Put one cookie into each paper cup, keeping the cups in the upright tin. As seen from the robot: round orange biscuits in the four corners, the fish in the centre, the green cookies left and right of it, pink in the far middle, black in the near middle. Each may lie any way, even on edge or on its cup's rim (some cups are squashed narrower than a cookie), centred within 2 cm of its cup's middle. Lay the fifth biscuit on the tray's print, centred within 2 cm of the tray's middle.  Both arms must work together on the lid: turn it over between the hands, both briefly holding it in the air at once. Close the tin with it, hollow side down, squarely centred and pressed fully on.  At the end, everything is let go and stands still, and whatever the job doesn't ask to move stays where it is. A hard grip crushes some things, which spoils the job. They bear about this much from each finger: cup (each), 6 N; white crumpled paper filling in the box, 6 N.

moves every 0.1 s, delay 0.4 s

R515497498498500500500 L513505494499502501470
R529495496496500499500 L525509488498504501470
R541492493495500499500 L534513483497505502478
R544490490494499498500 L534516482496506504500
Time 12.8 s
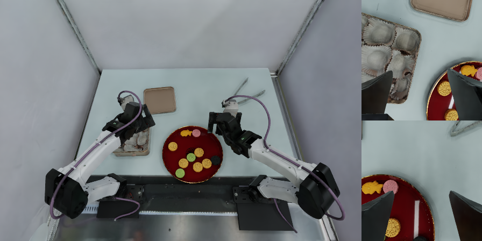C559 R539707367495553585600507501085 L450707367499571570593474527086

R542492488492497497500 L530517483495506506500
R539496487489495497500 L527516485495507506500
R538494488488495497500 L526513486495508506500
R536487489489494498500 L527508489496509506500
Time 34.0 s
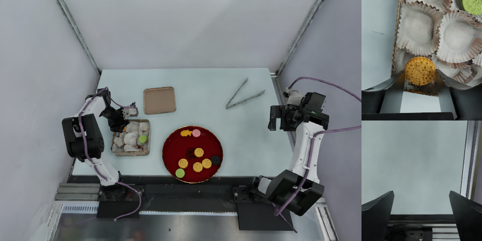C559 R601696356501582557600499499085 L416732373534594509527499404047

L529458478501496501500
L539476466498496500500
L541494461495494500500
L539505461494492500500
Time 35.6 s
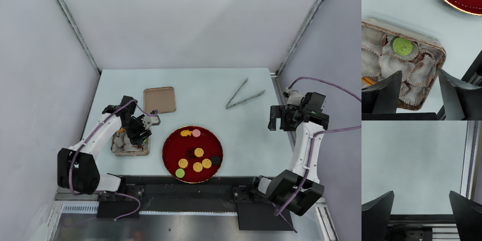C559 R601696356501582557600499499085 L448719349534593511538497407056

L531509481503486502500
L524507486503489501500
L523506488503487501500
L525506488504486501500
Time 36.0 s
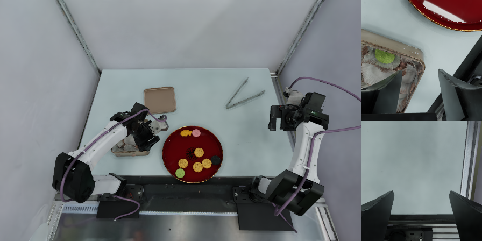C559 R601696356501582557600499499085 L459720341533594512542497409056

L532507483504486501500
L526507486504489501500
L524508489504487501500
L527510488504486501500
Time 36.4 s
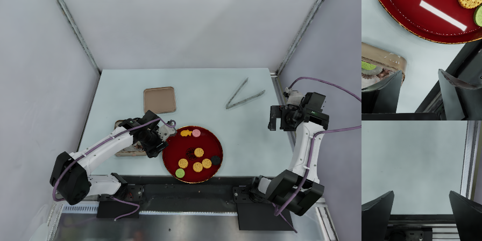C559 R601696356501582557600499499085 L466721335531594513547497412056

L534511483504487501500
L528508488504489500500
L529506492505488499500
L533505493506487497500
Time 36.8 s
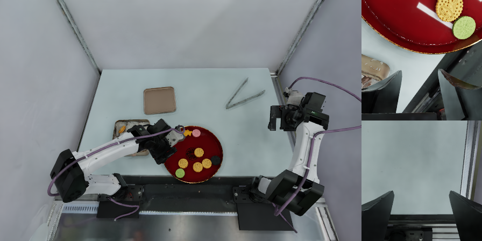C559 R601696356501582557600499499085 L474722328530594515552497415056

L541506488506488497500
L535504491506491497500
L528512498506491496500
L522518504506490496500
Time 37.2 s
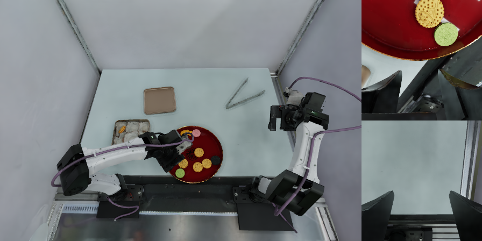C559 R601696356501582557600499499085 L482725321526595515556497417056

L520524504506491496500
L516527501506493498500
L512525500506495498500
L510520503506496498500
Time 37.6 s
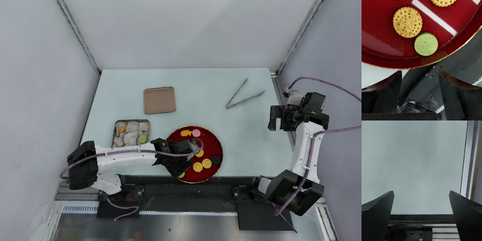C559 R601696356501582557600499499085 L491729316526595516560497420056

L508517506506496497500
L505516507506496498500
L503516506506497498500
L502515506506497499500
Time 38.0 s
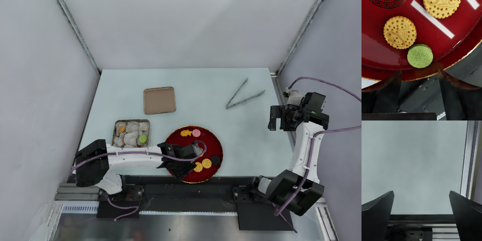C559 R601696356501582557600499499085 L493735314526595517562497422056

L502515506506497499500
L502514506505497499500
L502511505505498499500
L501508505505498499500
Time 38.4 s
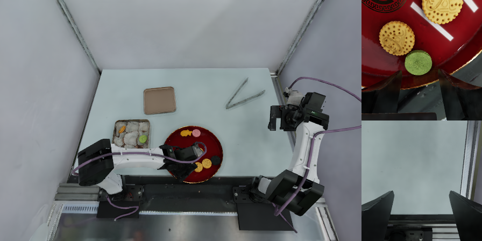C559 R601696356501582557600499499085 L494738315527595517563497422056

L501506505505498499500
L500506505505498500500
L500506504505498500500
L500506504505498500500
